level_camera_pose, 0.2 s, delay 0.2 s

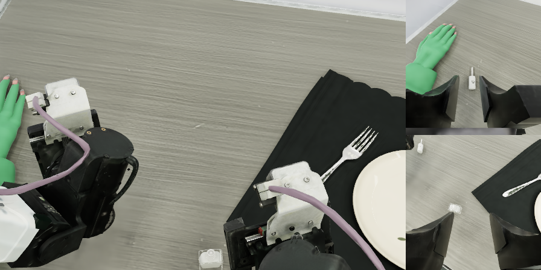R 71 597 284, -30 41 86, 95 0 32, 59. L -191 630 452, -35 24 91, 93 2 36, 32. Camera 717, 0 81 59, 100 0 0
R518649321470541586595500532059 L452657363465524591593502536032

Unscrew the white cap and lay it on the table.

done
